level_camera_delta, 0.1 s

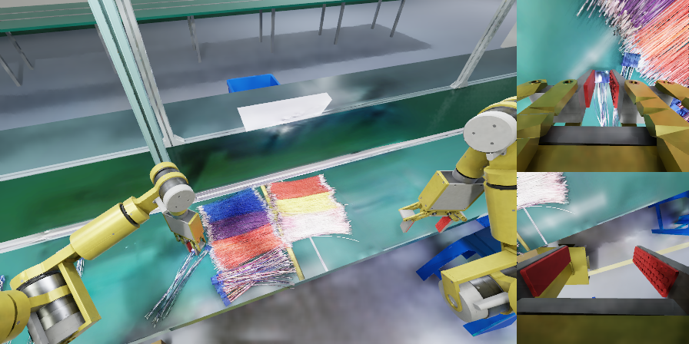R 429 573 356, 0 100 -1, 100 -1 -1, 83. L -214 748 392, 0 100 0, 91 0 -41, 20. Base. Camera 764, 0 71 71, 100 1 0

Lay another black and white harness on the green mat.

R500500500500500500500 L500500500500500500492 B500500500
